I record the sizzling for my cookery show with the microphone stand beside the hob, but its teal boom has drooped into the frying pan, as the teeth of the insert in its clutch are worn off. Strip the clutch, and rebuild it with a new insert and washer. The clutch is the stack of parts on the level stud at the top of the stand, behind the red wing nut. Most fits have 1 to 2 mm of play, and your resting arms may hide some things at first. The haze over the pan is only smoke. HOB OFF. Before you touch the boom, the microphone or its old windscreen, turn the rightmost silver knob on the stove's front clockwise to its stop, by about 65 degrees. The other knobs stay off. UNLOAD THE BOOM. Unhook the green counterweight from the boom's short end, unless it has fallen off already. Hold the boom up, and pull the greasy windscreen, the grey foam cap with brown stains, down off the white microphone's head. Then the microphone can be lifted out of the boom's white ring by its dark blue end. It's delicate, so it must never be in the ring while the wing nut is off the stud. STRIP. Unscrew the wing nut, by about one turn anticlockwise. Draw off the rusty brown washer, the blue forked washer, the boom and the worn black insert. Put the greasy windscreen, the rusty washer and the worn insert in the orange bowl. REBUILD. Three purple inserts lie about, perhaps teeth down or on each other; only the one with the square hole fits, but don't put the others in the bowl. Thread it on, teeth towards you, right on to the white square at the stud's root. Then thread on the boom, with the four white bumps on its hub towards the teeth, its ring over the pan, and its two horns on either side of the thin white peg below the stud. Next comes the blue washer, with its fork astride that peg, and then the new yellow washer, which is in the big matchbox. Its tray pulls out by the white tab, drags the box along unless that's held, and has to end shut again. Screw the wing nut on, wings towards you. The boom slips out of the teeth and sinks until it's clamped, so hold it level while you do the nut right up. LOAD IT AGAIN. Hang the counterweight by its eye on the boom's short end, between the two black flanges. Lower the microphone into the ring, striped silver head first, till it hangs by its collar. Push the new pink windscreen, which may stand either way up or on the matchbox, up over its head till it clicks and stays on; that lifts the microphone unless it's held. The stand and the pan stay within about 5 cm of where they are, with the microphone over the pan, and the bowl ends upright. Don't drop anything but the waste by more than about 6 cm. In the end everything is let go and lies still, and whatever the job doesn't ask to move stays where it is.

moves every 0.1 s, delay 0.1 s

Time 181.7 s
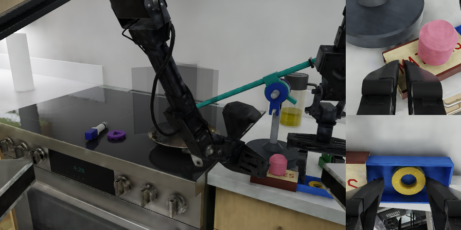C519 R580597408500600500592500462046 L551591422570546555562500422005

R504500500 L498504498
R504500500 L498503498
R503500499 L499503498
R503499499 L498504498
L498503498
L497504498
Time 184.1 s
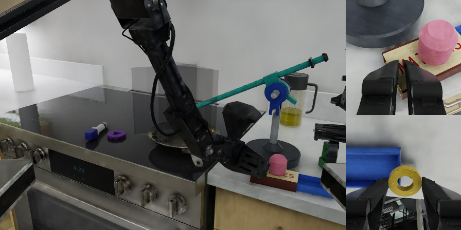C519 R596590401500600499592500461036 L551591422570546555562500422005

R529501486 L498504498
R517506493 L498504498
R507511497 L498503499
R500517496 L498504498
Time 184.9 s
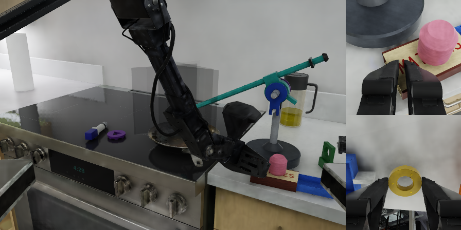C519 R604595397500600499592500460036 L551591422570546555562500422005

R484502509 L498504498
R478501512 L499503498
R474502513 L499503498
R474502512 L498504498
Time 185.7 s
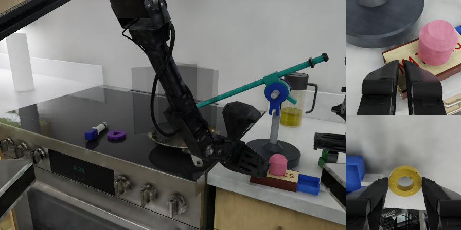C519 R591595403500600500591500459036 L551591422570546555562500422005

R477501511 L499503498
R481501509 L498504497
R484501506 L498503498
R487501506 L498504498
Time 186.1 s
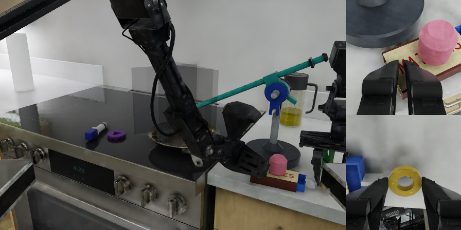C519 R585595406500600500591500459036 L551591422570546555562500422005

R487502506 L498504498
R490502504 L498504498
R493502502 L498503499
R494501501 L498504498
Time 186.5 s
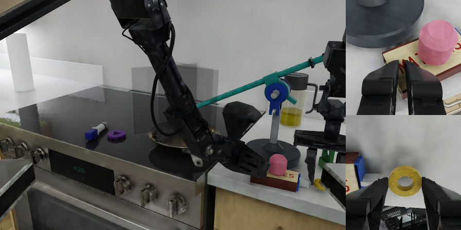C519 R583595407500600500591500460036 L551591422570546555562500422005

R495501501 L499503498
R495501502 L498504498
R495501502 L498504498
R496501502 L498503499
R497501500 L498504498
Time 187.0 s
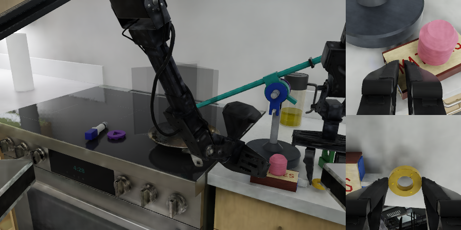C519 R582596407500600500592500461036 L551591422570546555562500422005

L498504498
L498504497
L498504498
L498504498
R506491497 L496494498
R513480493 L495483500
R514469494506501499490 L492470505496498498500
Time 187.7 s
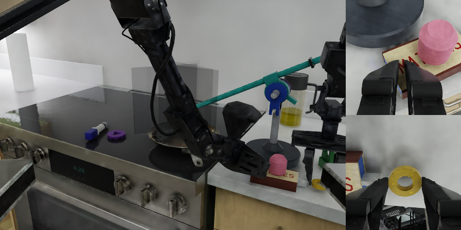C519 R582594406500600499593500462036 L550591421569548554562500421005

R513463495512503499490 L490459512493496493500
R502465501524503496490 L485443529482488479512
R493470505533503493490 L476436545472481468512
R482473511535502492490 L465441554465478461524
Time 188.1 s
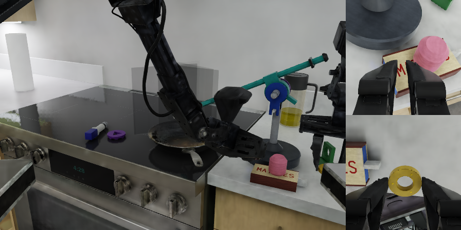C519 R583583406503597523592506461036 L547580425573546551567468433015

R484478509526501491490 L473459539479486473518
R482475510527504488490 L473465534479487473510
R478469513532506484490 L473464531471486466515
R471463516536505481490 L465459538464482459514
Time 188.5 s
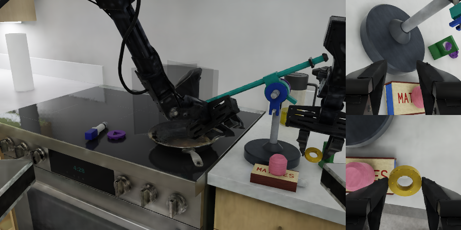C519 R574575412515581556592509462036 L539570436578536551556423469038

R467460515536504479490 L457461545463481461508
R469462512535504478490 L459463543464482463500
R475465511535505478490 L470467535472487470500
R478465514535506479490 L478467531479489476500
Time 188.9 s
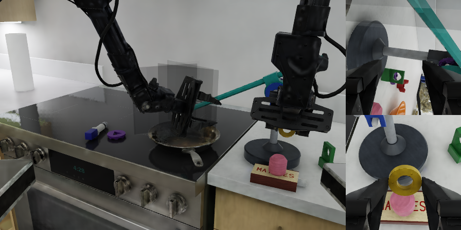C519 R559562417531543585593504463036 L525563448579526555516404523045

R484470513531506482490 L488473522491494486500
R490475512527506485490 L493478515499497493500
R499483511519506489490 L496480511503499497500
R504488511513505492490 L496482510503499498500
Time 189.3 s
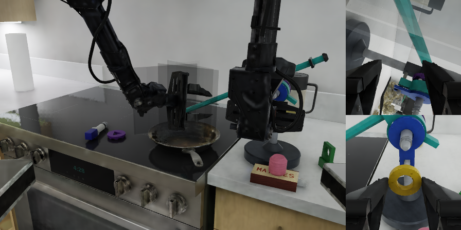C519 R553553422540507591591501460036 L523561451579524556505406534045

R508492511507503495490 L496483511503499498500
R512494511503502497490 L496482511503498498500
R515494510501502498490 L495485509503498498500
R516494510 L497490506
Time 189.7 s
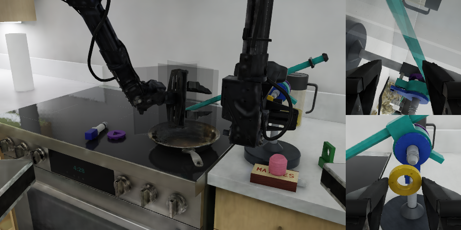C519 R553551425541500591591501459036 L522558452579522557503405532045

R512494507 L499495502
R510495504 L500497501
R506494502 L500498500
R506495502
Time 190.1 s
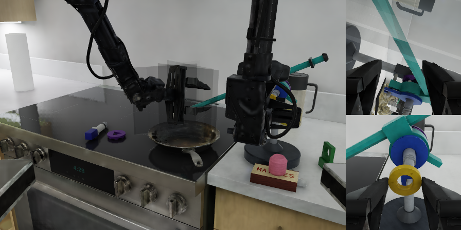C519 R554551426541500591591500459036 L522557453579521558503405531045

R507494502
R506494502
R506496501
R504497501
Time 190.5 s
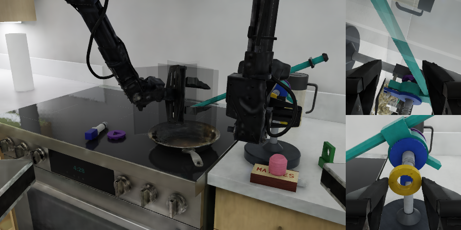C519 R555550427542500591591500458036 L522557453579521558502405531045

R503499500
R502499499
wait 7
R500500501
R500499502
R501499502
R501499502
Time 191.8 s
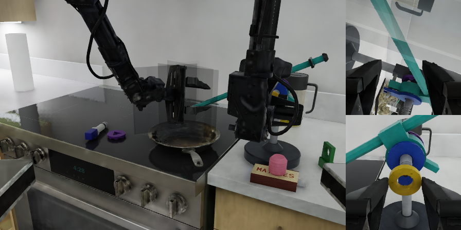C519 R556550427542499591591500458036 L522557453579521558502405531045

R502500502
R502499503
R501499503
R501500503
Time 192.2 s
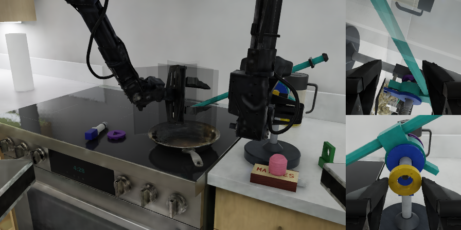C519 R557549428542499591591500458036 L522557453579521558502405531045

R501500503
R502500503
R501500503
R501501504
